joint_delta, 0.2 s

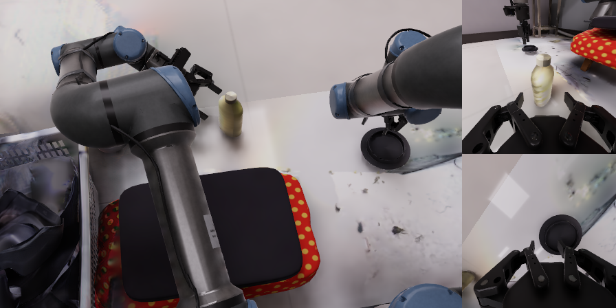R joints -93 -128 -111 -30 90 41, 552 -392 91, 0 0 -100, -71 -71 0, 54. L joints -81 -162 -49 -109 48 -210, 691 17 84, -47 -75 -47, -85 53 0, 88. Camera -125 100 1213, 50 -8 -86, -16 -99 0

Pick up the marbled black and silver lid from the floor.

R501497500503497501489 L503503499492500506490
